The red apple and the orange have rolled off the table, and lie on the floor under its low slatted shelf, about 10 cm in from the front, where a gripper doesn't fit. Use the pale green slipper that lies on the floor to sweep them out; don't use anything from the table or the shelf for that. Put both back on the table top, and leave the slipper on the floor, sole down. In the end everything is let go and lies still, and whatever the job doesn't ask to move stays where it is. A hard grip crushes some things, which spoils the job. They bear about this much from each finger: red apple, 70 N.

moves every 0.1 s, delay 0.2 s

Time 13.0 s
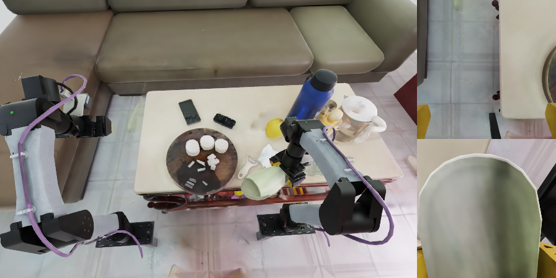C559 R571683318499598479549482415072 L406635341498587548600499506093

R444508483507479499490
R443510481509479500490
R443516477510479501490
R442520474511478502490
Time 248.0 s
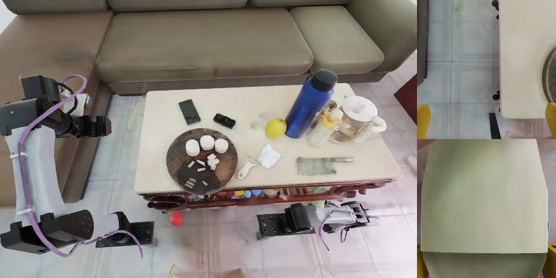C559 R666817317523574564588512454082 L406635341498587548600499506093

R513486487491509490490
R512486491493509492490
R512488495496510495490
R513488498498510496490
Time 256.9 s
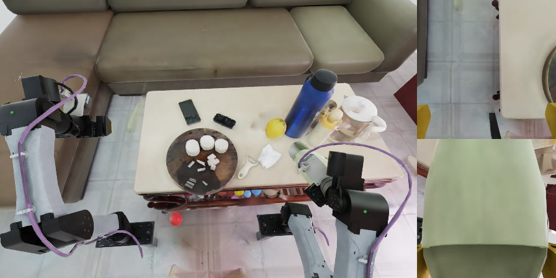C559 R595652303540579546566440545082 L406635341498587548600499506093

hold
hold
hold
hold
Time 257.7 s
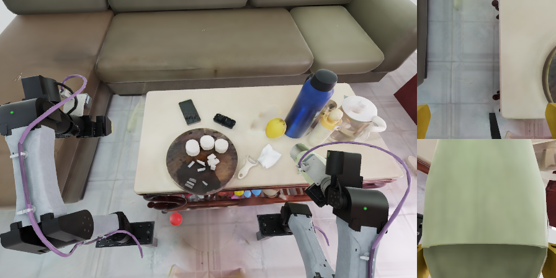C559 R596652303541580544566440545082 L406635341498587548600499506093

hold
R498500501500498501490 L502501499500501500500
R497499502501497501490 L503502499500503499500
R492498505502492502490 L508504497499506498500
R487498508503488503490 L513506495499510497500
R480497513505482505490 L521510492498516495500
R475496516506478505490 L527513488497520493500
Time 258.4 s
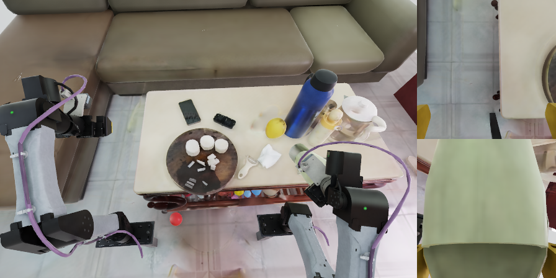C559 R596652303541580545566441546082 L406635341498587548600499505093

R468495520509472506490 L534514484498525492500
R463493522511468507490 L540515481497529490500
R460493523513468508490 L546517478497533489500
R457494524514467508490 L549518477497536487500
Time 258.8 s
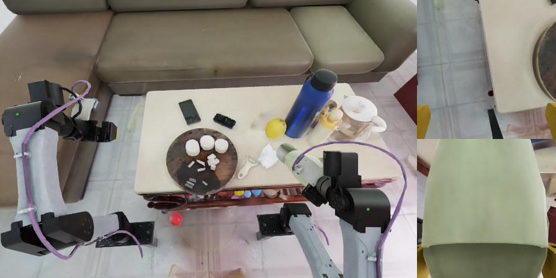C559 R589653306527581552557443560082 L412640339511588545599494488093

R453496525514466508490 L550520474496537486500
R450499524513466508490 L550518473497538485500
R447500522513468508490 L550517471497538485500
R447500521513472509490 L550517470497538484500
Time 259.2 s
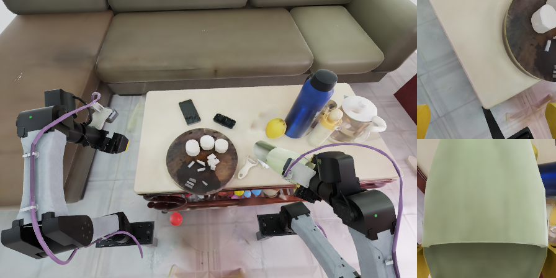C559 R577652311501578563536441572082 L423646336532588536589484458093

R445500519514474509490 L549518470496537484500
R444500518515477509490 L548518469495537483500
R436500513516475509490 L546519469494536483500
R430499510516475510490 L545519469494536482500
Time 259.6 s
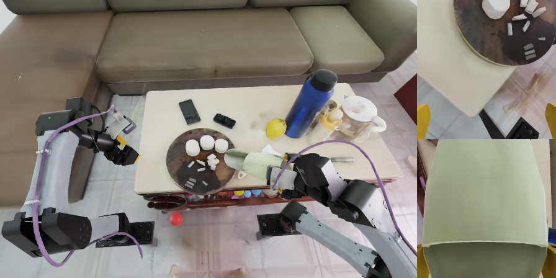C559 R561656314475574562509438578081 L436652330552583520567475430093

R427499506516477509490 L542517468494534483500
R425500503516478509490 L540515469494532483500
R428499499516479508490 L535512470493528484500
R434497497516481509490 L531510472493525485500
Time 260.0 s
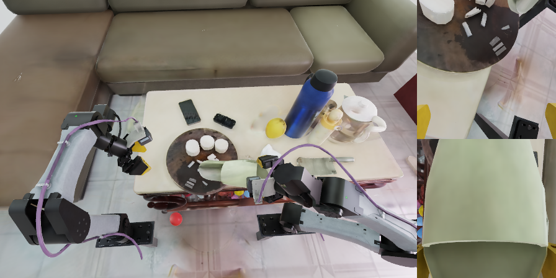C559 R541660313454568557486430570081 L449660324564577497535468412093

R445492497514485510490 L525507475493520487500
R452490497513488510490 L521504476493517488500
R464489499510491510490 L516501479492512490500
R473489500509494509490 L512500482492508492500
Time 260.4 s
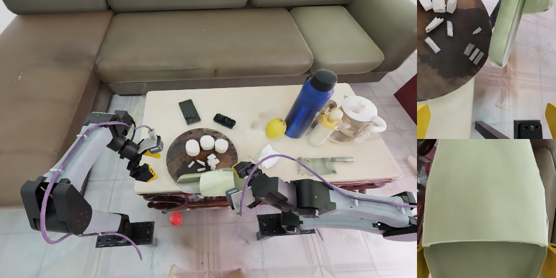C559 R523664309442562553472424559081 L457664320568571480508466406093

R483490501506496508490 L509498484491505494500
R488491501505497507490 L507497484491503495500
R492493502504498506490 L505497485491502495500
R493494502503499505490 L505497486490501496500
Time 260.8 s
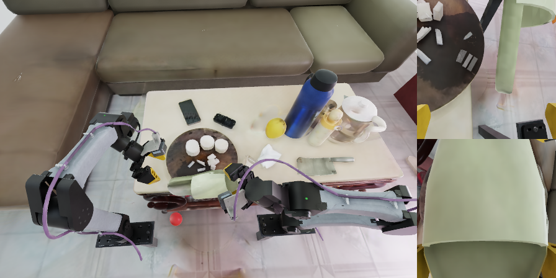C559 R517663308437558552472420553081 L459665319569569475500467406093

R494495502503499505490 L504497486490501496500
R494495502503499505490 L504497486490500496500
R494495501503499505490 L503497487491500497500
R495495501502499504490 L502497489493500498500
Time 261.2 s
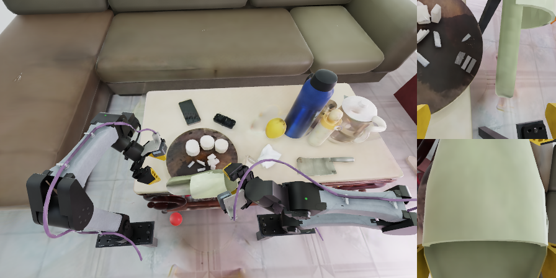C559 R516663308436556552472419552081 L460665318570567474498466406093

R496495501501500503490 L502497493495500499500
R497496500 L501499496
hold
hold
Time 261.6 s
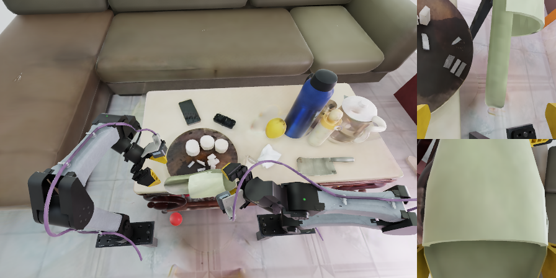C559 R515662309434554553474418550081 L461665316571563470497460408093

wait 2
L501502499
L503504497500501501500
L508508493499503501500
L513511492499504501500
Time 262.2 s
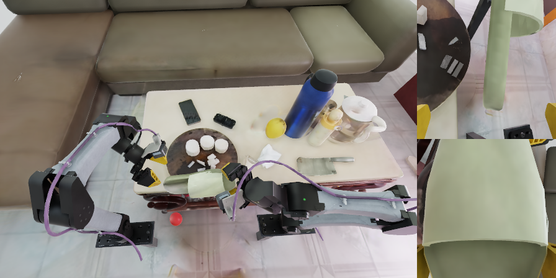C559 R515662309434553553474417550081 L461665315571563469497459409093

L519515489498505501500
L523519490499504501500
L523519492499503500500
L522518496500502500500
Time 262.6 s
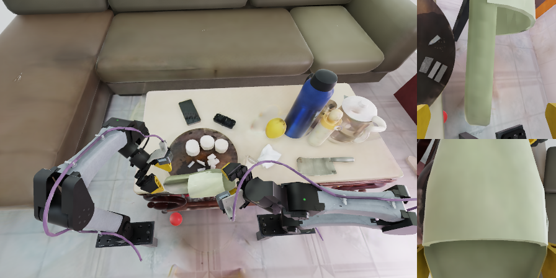C559 R515662309434553553474417550081 L465668308567562459490453412093

L517513502
L514509505502499499500
L509505508503498499500
L507503509503498498500
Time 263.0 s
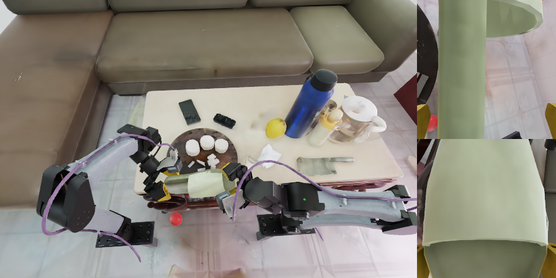C559 R515662309434553553475417550081 L471673304564561453485449415093

L505502509503498498500
L505502509503498499500
L504502508503498499500
L504502508503498499500
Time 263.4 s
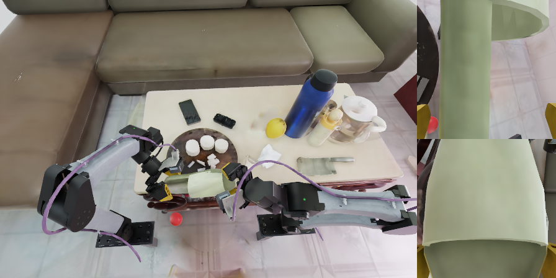C559 R515662309434553553475418551081 L472674304564560453485449415093

L503502507503498499500
L502501505
L501500503
hold
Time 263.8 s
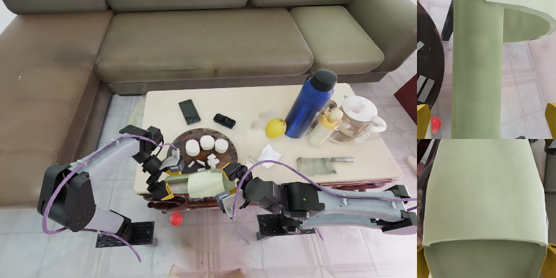C559 R515662309434553553475418551081 L472674305565561455486451414093

hold
hold
hold
L500500499500500500460
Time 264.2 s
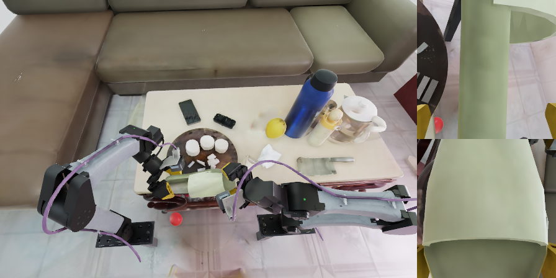C559 R515662309434553553475418551081 L473674306566561456487452413093

L500500499500500500460
L500499500500500500460
L500499500500500500460
L500499500500500500460
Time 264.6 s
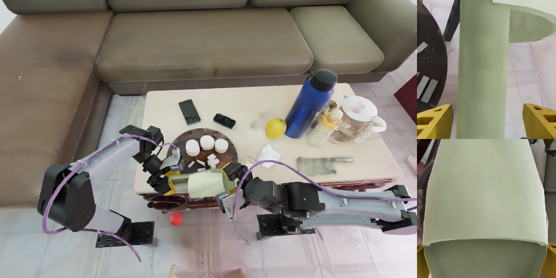C559 R515662309434553553475418551081 L473674306566561456487451414049

L500499499500500500475
L499499499500500500484
L499499499499500500484
L499499499499500500484
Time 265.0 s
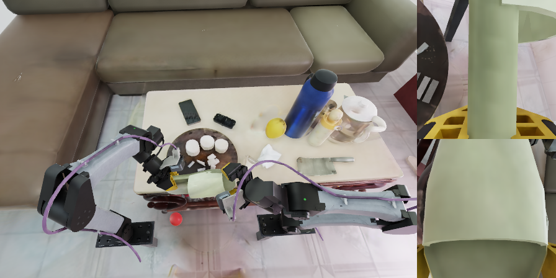C559 R515662308434553553475418551081 L473674306566561456486452413017

hold
hold
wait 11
R500501500500499500514
R500500500500499500513
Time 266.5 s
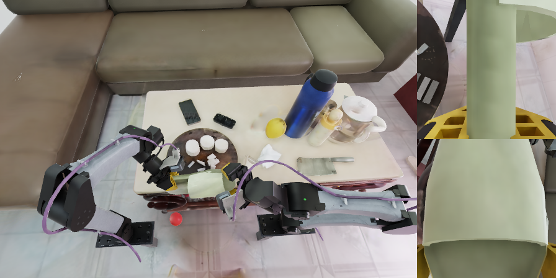C559 R515662308434553553475418551081 L473674306566561456485453413016

R500501500500499500511
R500502500 L502500503
R500502500 L502501504504501498490
R500503499 L502501504504501498490
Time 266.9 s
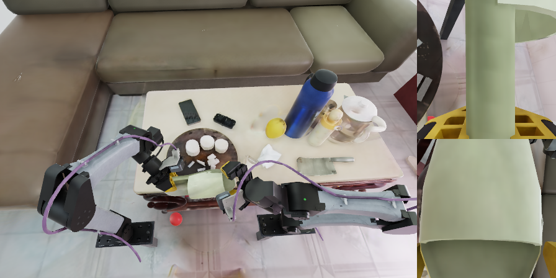C559 R515661308434553553474417550092 L472674305565560454488448415016

R503501498 L502501504504501498490
R506499497500500500500 L502501504504501498490
R515495495 L502501504504501498490
R524492493500500501500 L502501504504501498490
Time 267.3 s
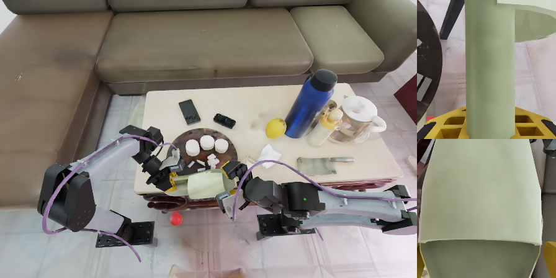C559 R515661309434553553474417550092 L472674305565560454488448415016

R530495495494502498500 L501502504504501499490
R531501496489503494500 L500502503503501500490
R524504497479505493500 L499502502
R519508497471507493500 L499501501
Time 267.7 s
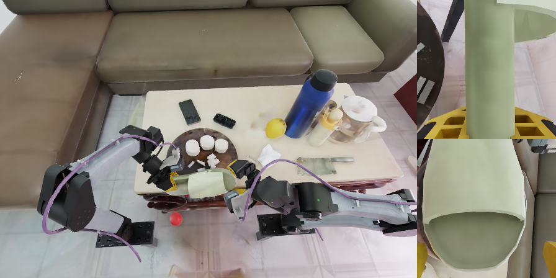C559 R520657308431549553479416550092 L473674305566560455487450414016

R513512494465507494500
R509515489462505494500
R507517486460504495500
R506515483459504496500
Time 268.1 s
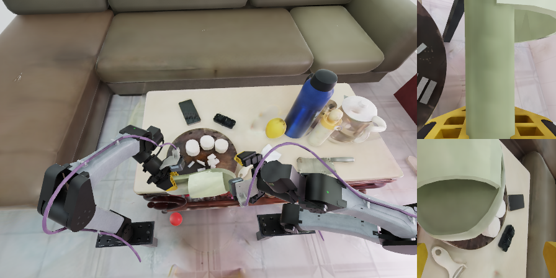C559 R525654312438561549484429569092 L473674306566560455486451414016

R506513482458504497500
R506512480458504497500
R506510478458505497500
R506508476457505498500
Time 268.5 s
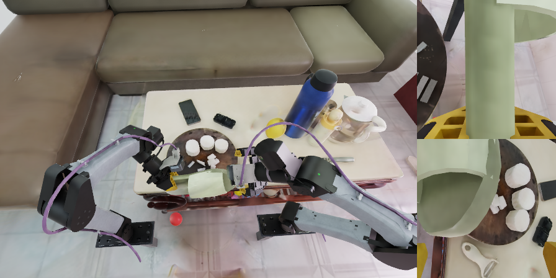C559 R526656315444576532490456589092 L473674306566561455487451414016

R507506476457506498500
R508506476457507498500
R507503474457506498500
R505501473456506499500
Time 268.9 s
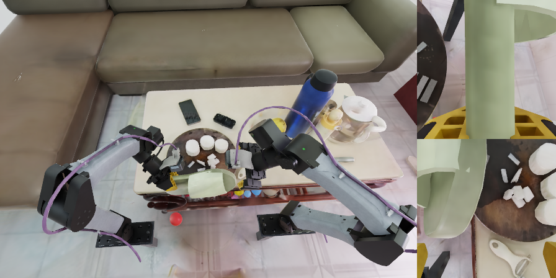C559 R526658316448585509498488599092 L473674306566561455487451414016

R503500473458506499500
R501499472459506499500
R500498472464505499500
R499496473467505499500
